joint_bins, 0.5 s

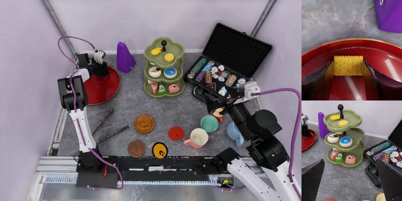R joints 30 26 52 -24 8 3, 200 -214 378, 93 37 4, 37 -93 -4, 87. L joints 11 136 97 -4 31 26, 588 351 22, 72 -38 -58, -46 -89 0, 45. Camera -163 5 954, 49 4 -87, 2 -100 -3

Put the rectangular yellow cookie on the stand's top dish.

128 128 128 128 128 128 255 129 115 135 105 130 128 94
